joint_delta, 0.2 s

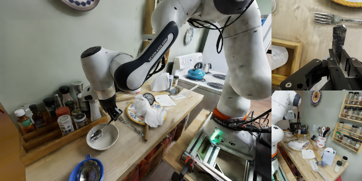R joints 20 25 33 -113 -31 122 -30, 394 414 86, 7 -24 -97, -99 -17 -3, 17. Camera 21 644 473, 62 -63 -46, -70 -72 4

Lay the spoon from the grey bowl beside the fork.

R486409503439594517660483
